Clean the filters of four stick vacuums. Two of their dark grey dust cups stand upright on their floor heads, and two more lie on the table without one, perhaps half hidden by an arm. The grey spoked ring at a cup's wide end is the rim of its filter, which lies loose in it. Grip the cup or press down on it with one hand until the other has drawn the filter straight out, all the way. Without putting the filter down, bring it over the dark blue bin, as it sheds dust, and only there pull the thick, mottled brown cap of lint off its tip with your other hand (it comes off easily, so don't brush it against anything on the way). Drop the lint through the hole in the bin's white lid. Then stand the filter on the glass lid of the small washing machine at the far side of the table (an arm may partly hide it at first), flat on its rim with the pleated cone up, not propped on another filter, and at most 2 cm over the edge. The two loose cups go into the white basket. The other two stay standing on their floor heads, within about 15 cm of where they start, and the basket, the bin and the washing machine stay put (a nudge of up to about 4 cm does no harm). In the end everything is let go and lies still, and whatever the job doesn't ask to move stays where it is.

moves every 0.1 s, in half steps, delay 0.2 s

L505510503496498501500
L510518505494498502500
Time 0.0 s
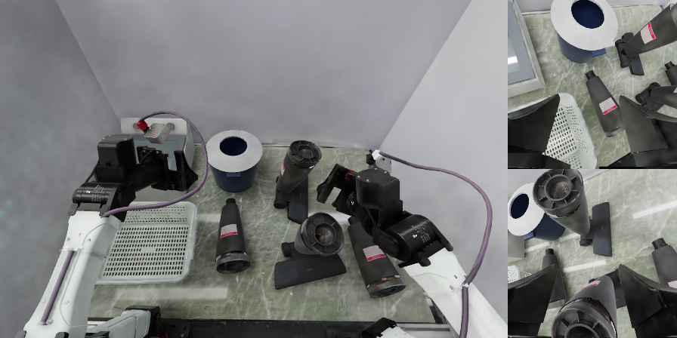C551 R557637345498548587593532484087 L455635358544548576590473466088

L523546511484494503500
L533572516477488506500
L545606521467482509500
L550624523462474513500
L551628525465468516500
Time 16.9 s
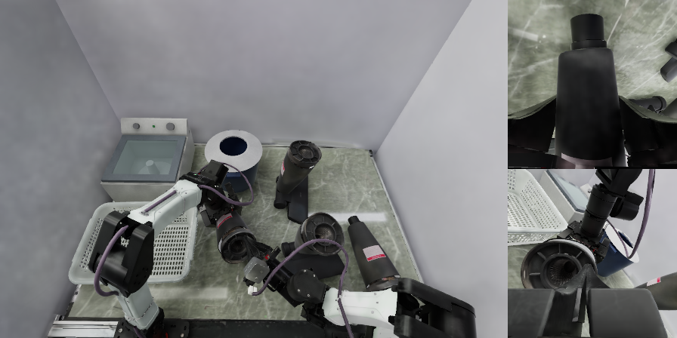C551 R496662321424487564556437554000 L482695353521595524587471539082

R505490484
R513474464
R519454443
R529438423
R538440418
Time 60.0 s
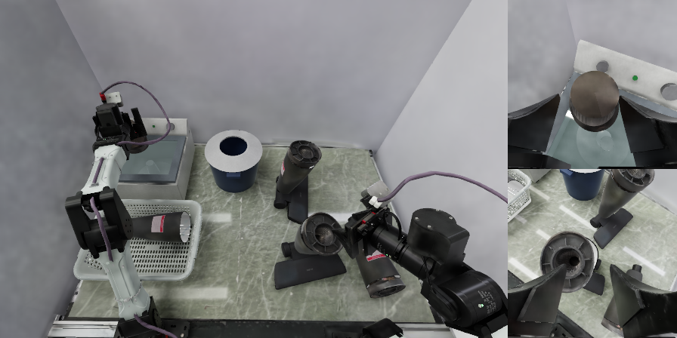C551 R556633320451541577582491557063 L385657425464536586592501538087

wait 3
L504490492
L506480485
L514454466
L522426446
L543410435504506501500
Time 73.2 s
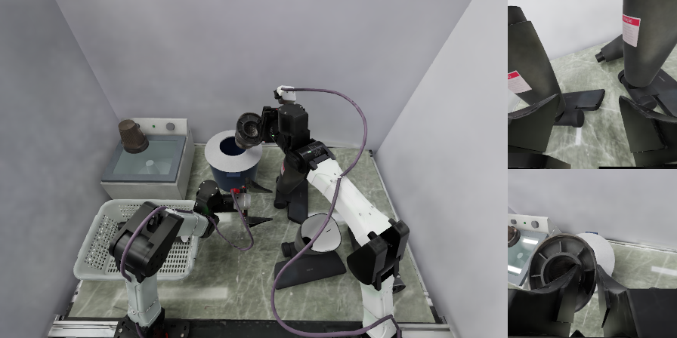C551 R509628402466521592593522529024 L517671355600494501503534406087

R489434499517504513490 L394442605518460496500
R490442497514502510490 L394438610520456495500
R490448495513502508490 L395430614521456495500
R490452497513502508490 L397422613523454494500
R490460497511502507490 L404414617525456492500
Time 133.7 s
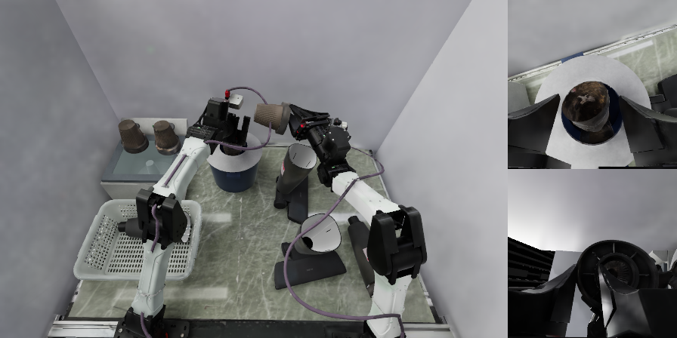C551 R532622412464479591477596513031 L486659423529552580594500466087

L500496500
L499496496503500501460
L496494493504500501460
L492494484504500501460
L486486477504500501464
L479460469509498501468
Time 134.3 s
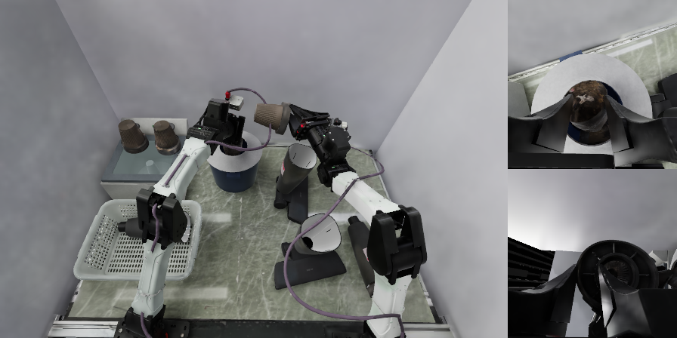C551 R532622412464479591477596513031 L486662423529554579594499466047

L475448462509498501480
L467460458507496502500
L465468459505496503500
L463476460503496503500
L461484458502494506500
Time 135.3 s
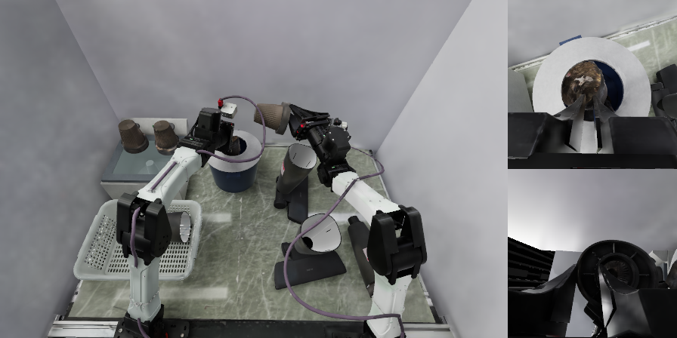C551 R532622412464479591477596513031 L482661414531550581594498465013

L494536502491498510500
L497538510491498510500
L501540515489498510500
L501540516489498510500
L504540518491498510500
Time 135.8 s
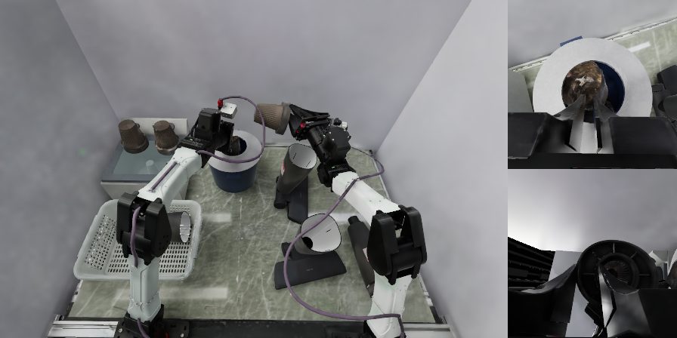C551 R532622412464479591477596513031 L482661415530550581594498466013

L507542521492498509500
L510544522492498507500
L511544521494500506500
L513544521494500506500
L514530516496500508500
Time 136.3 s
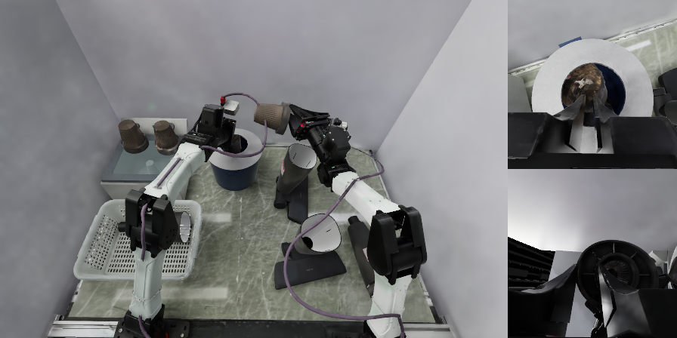C551 R532622412464479591477596513031 L483662419530552580594498466013

L514516516500498506500
L511496507502498506500
L505474496503498503500
L501464491
L502462489505500503500
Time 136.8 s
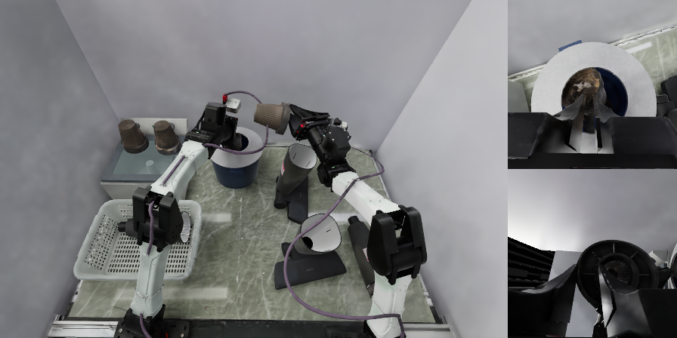C551 R532622412464479591477596513031 L484662423530551581594499466013

L503470490505498503540
L503478490503498503540
L504478492505500503540
L504476492505500503536
L504476492505500503532
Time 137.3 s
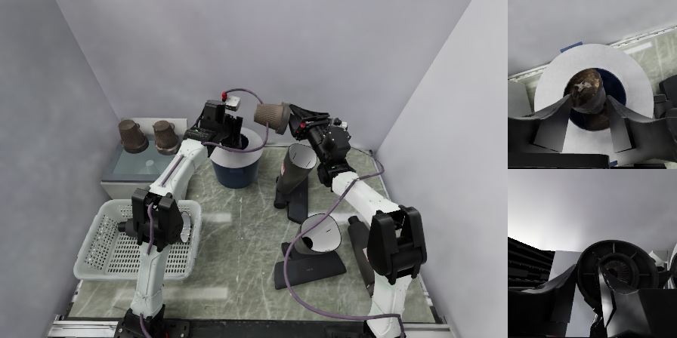C551 R532622412464479591477596513031 L484660423529551581594499466053

L504476492505498503518
L504476492
L504476492
L500476494
L497478497
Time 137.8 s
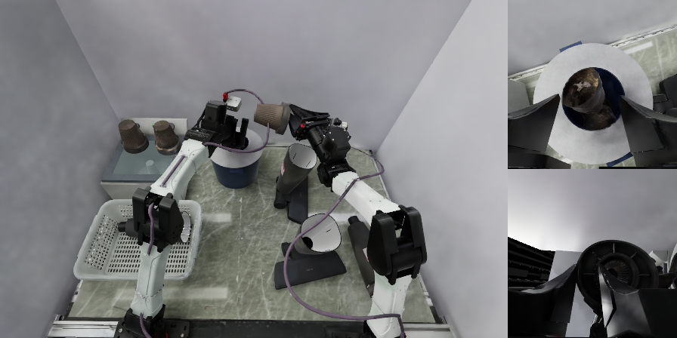C551 R532622412464479591477596513031 L485661422529551581594500467087

L495478497
L496482499
L497490499
hold
hold
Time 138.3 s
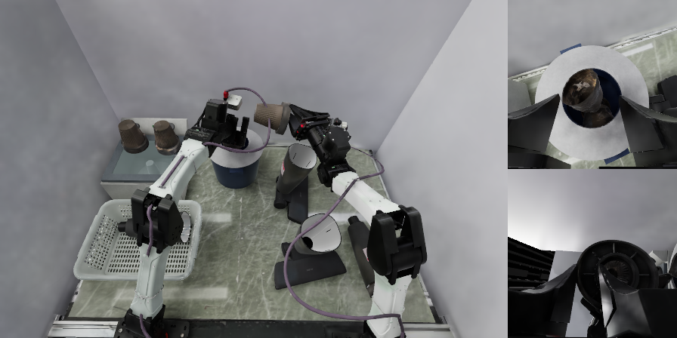C551 R532622412464479591477596513031 L485658422529550582594500467087

L501504502
L501504502
L501504502
L501504502
hold
L501504502
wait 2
L501504504499504498460
L502504506500508494460
L505504509499518485460
L510508511497526478473
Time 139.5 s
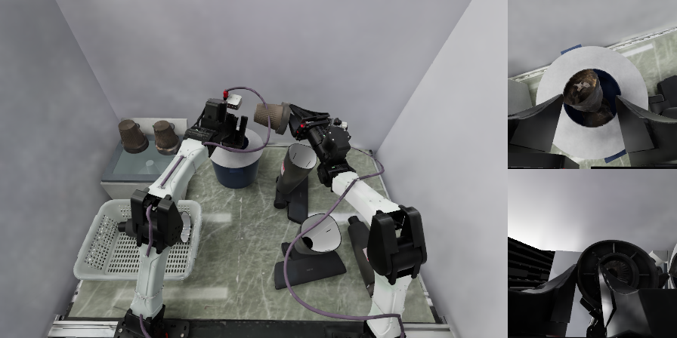C551 R532622412464479591477596513031 L485657421529550582594500467063

L508508518499534471478
L508512523497540465489
L513518527497544461500
L522530526495548460500
L526540521492546463500
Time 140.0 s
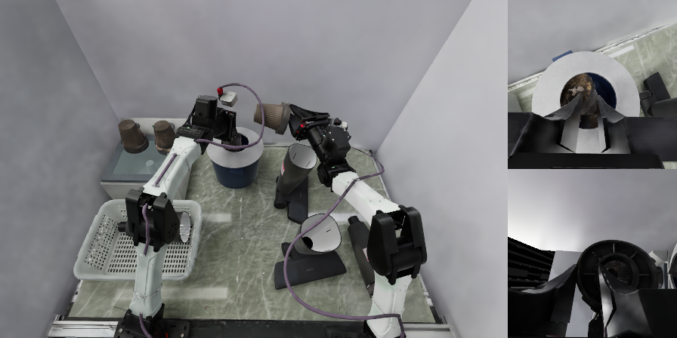C551 R532622412464479591477596513031 L485654423546545577588490454023

L528540514490544463500
L524532509490536470500
L518524504490528476500
L513522500492518484500
L508526497490512489500
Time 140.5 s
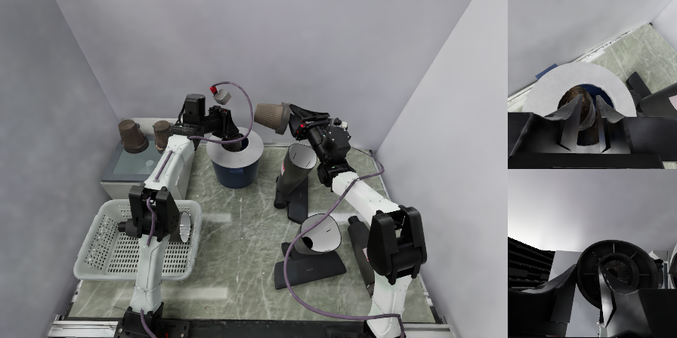C551 R532622412464479591477596513031 L488656427568535564573475436023

L503540495485508492500
L501546496485506494500
L499552496484506497500
L498560494483506499500
L499566492479506501500
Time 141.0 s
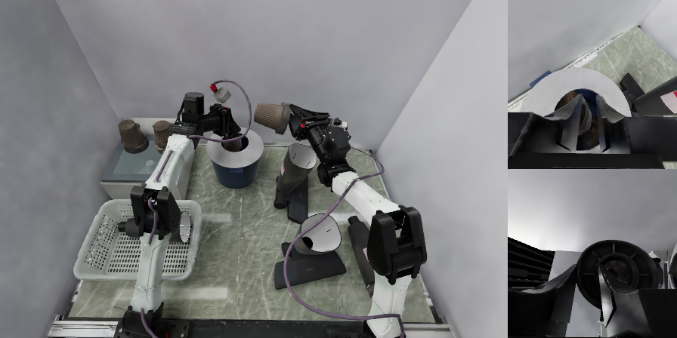C551 R532622412464479591477596513031 L489654426573532561568474432023

L499572492480506503500
L499570492480506503500
L500568494482506504500
L501562496484506501500
L501556497485506501500
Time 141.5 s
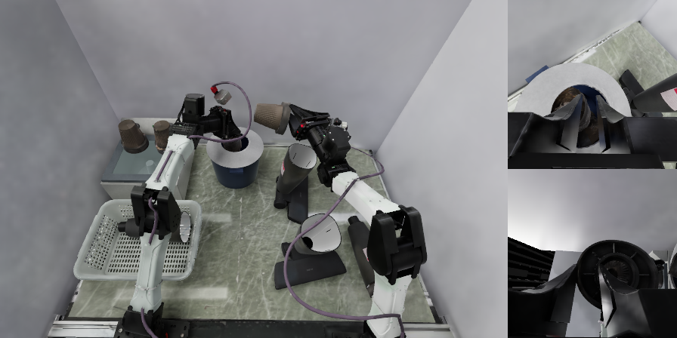C551 R532622412464479591477596513031 L489657425573535559568472433023

L501552497487506500500
L501548497489506499500
L501548497489506499500
L501546497489504499500
L502546499489504499500
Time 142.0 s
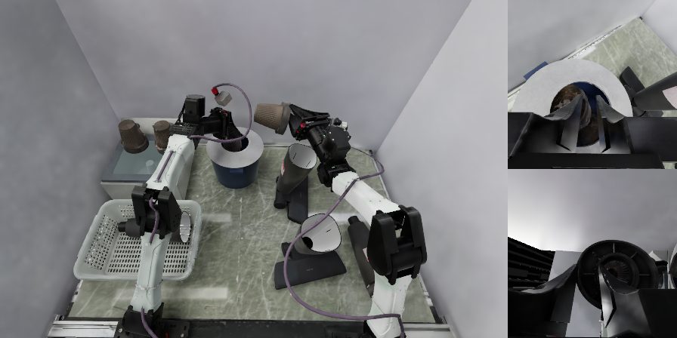C551 R532622412464479591477596513031 L489658425573537558568471433023

L500540500489502499500
L499530498494502500500
L497514497
L497498497
L497492497
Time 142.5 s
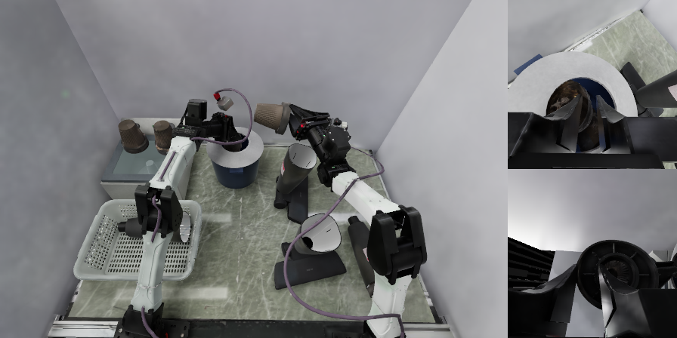C551 R532622412464479591477596513031 L490665425574539555567469433023

L500490494
L502488493
L502488493
L502488493
L501488496
L501488496
L501488496
L501488496
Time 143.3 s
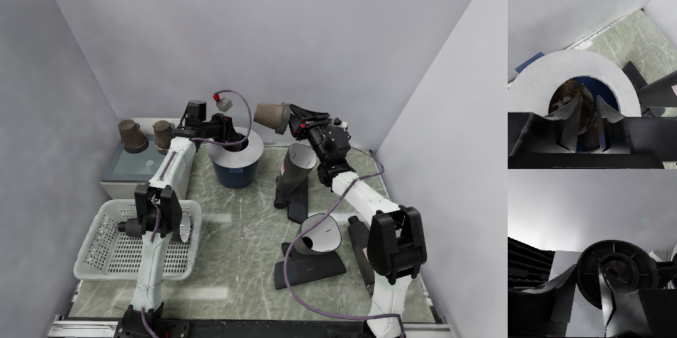C551 R532622412464479591477596513031 L489666425574539555567468433023

L501490497
L501490497
L501490497
L502490499
L502492499
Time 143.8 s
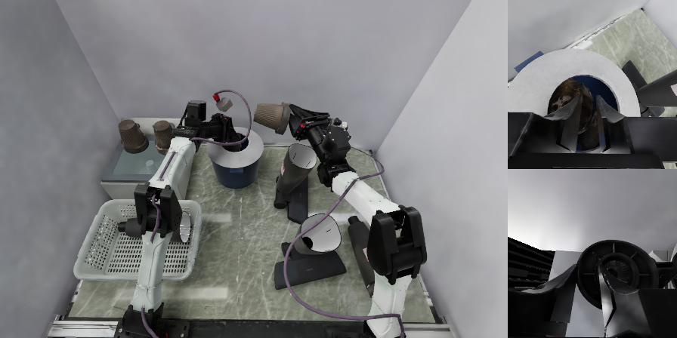C551 R532622412464479591477596513031 L489666425574540555567468433023

L503494501
L501494502
L501496502
L503496501
L502498499
hold
L501502497
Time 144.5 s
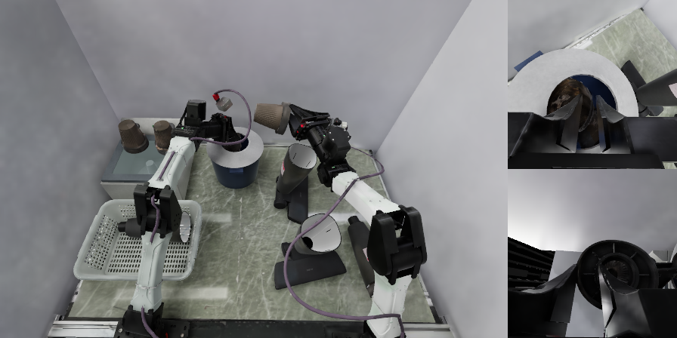C551 R532622412464479591477596513031 L489665424574540555567468433023

L501504497
L501508497
L501508497
L501512497
L503512497
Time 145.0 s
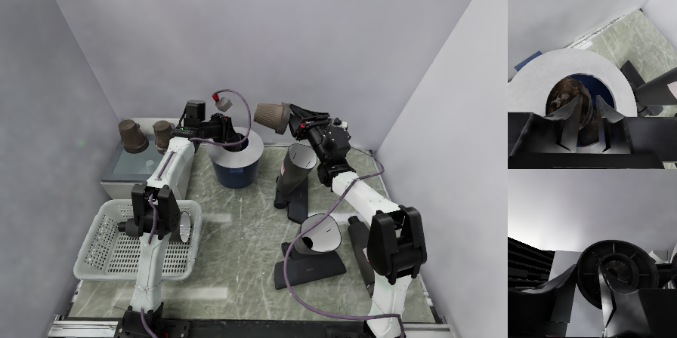C551 R532622412464479591477596514031 L489664424574539555567469433023

L502512499
L502512499
L502512499
L502512499496500499478
L502512499496500499478
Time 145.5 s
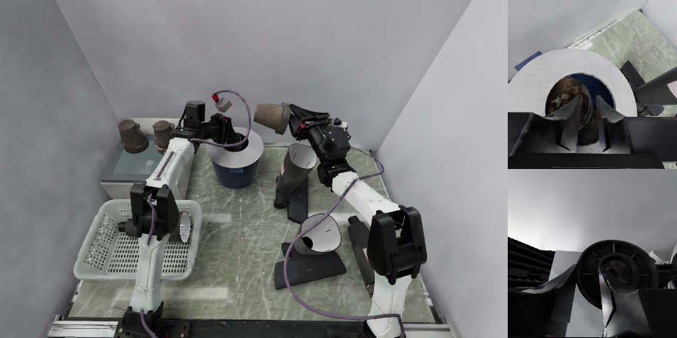C551 R532622412464479591477596514031 L489664423574538555567469432023

L500510500496500499486
L499508503498498501494
L501508502498498501495
L501508502498498501495
L499508503
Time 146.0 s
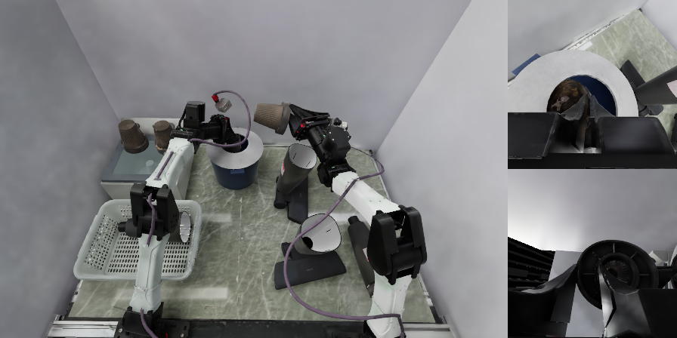C551 R532622412464479591477596514031 L489664423574539555567469432006

L497508503
L497508503
L499508503
L499508503
L499508503
L499508503
L499506503
L499506503
L499508503
L499506503
L498506501
L498506501
L500506500
L500506500
L500504500
L498504501
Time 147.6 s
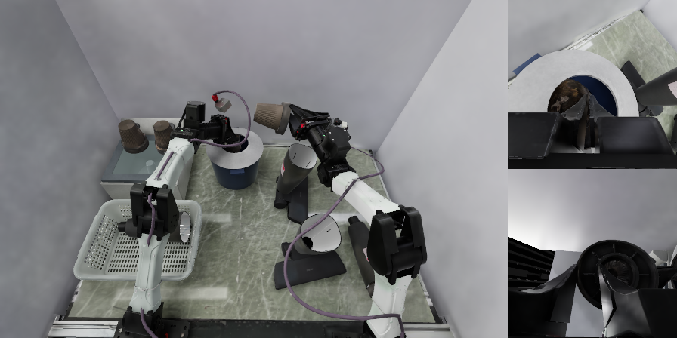C551 R532622412464479591477596514031 L489665423573539556567469433005

L500504500
hold
L500504500
L500504500
L500504500
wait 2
L504502499
L508500499
L514500497
L518498496
L521496495501500502496
L523494492503500501496
L523492488504502501496
L524490483506502500496
L525488481506504500496
L526488478506504500496
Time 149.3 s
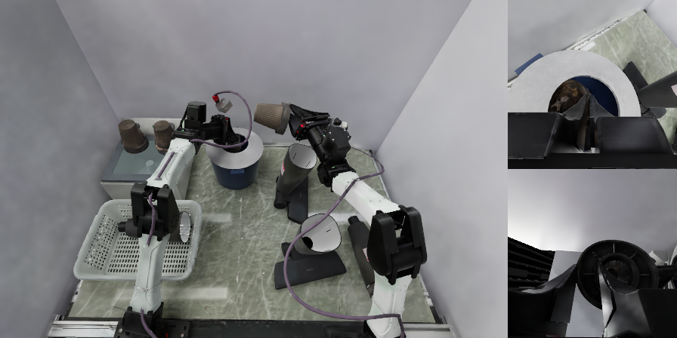C551 R532622412464479591477596514031 L489665424572539558569470434005

L528486476504506501496
L529484473506506500496
L528484471504508501496
L530482471504508501496
L530484471502510499496
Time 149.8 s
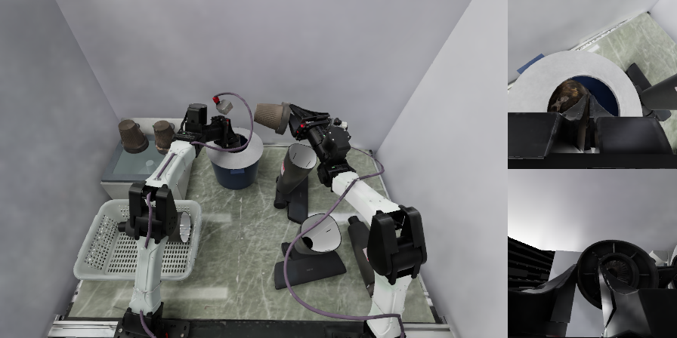C551 R532622412464479591477596514031 L489665423570538561571474435005

L529484473502510499496
L529484473499510498496
L529484473499510498496
L529484473499510498496
L527484474499510498496
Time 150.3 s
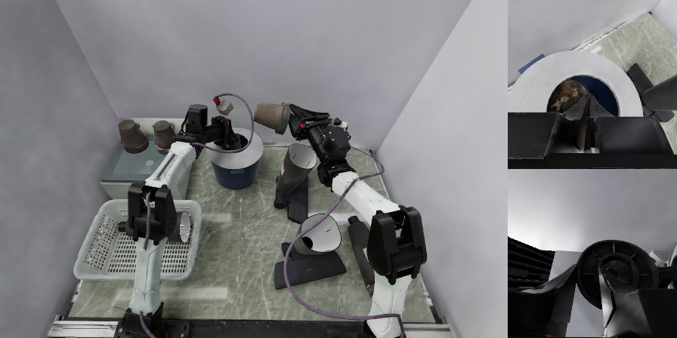C551 R532622412464479591477596514031 L489665423569538562572475435005

L526484476499510496496
L520484483499508496496
L513486487499506496496
L506486494501504496496
L503486497
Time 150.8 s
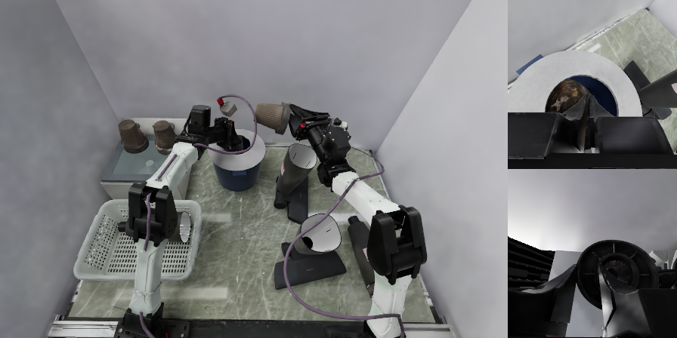C551 R532622412464479591477596514031 L492665421570539560570476433005

L503486497
L502488499
L500488500
L499490503
L499490503
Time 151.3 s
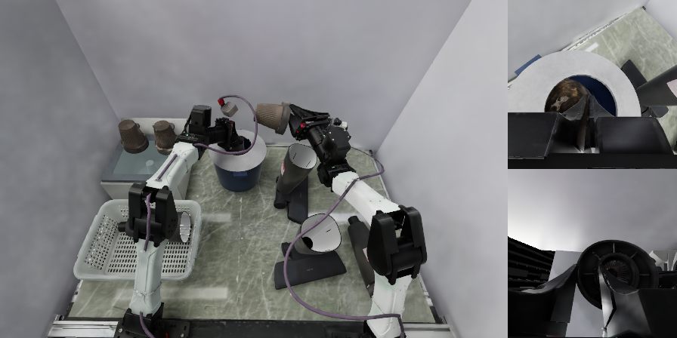C551 R532622412464479591477596514031 L493665420572539558569475432005

L497490505
L497490505
L496492508
L496492508
L496492508
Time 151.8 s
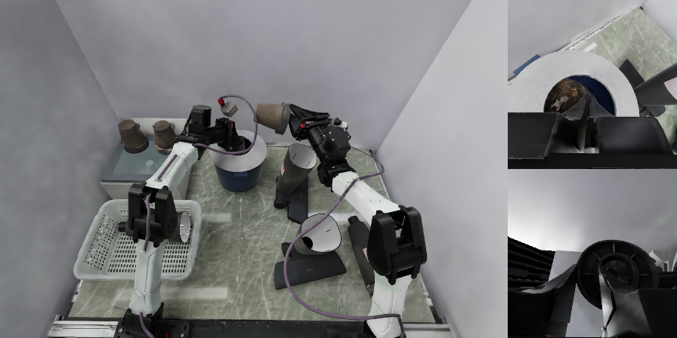C551 R532622412464479591477596514031 L493664419572538557568474432005

L496492508
L496494508
L497496505505500503496
L499498503508500504496
L499502503510500505496
L500506500513500508496
L500510500514500510496
L500514500515500514496
L501516502518500515496
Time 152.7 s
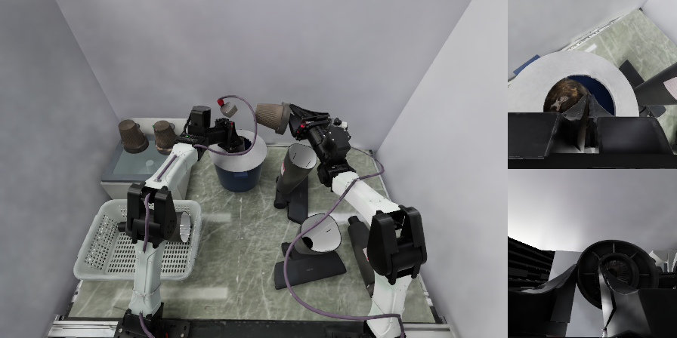C551 R532622412464479591477596514031 L493664418572537558568475431005

L497522505518498517496
L491528510517496518496
L480534515515492518496
L470538523513490519496
L463538529511488520497
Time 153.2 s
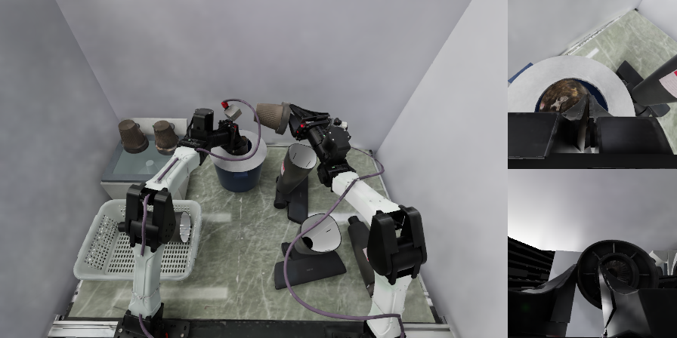C551 R532622412464479591477596514031 L497663416575533558565483426005

L458540533511488520497
L455540536511486521497
L454542539511486520497
L454542539513486519497
L456540538510486518497
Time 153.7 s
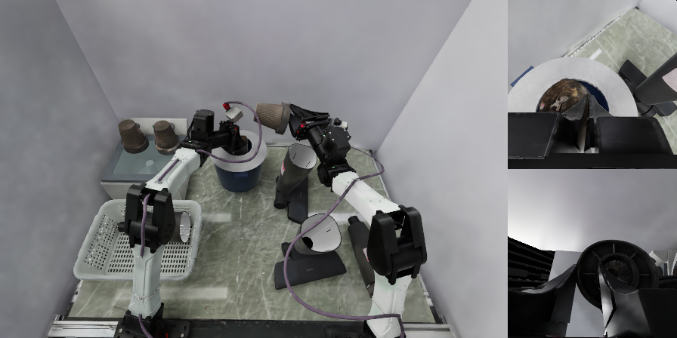C551 R532622412464479591477596514031 L496663416575533558564487424005

L458540538510486518497
L458538538510484516497
L458538538510484516497
L458538538508484516497
L458536538508484516497
